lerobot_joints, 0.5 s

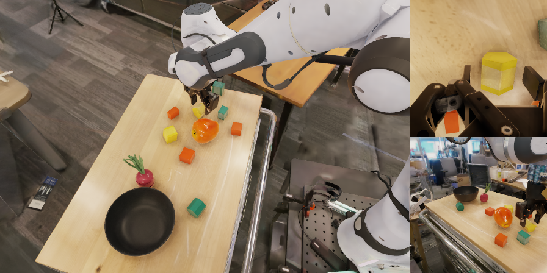R joints -7 24 -20 -109 10 131 -92, 560 -267 31, 0 0 -100, -86 50 0, 64. Camera 384 329 722, 15 -57 -81, -97 -26 0
{"j1.pos": -7.4, "j2.pos": 23.5, "j3.pos": -19.6, "j4.pos": -109.5, "j5.pos": 10.0, "j6.pos": 130.5, "j7.pos": -91.7, "grip.pos": 73}

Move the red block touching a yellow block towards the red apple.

{"j1.pos": -5.0, "j2.pos": 26.8, "j3.pos": -19.1, "j4.pos": -96.8, "j5.pos": 9.7, "j6.pos": 121.5, "j7.pos": -87.9, "grip.pos": 52}
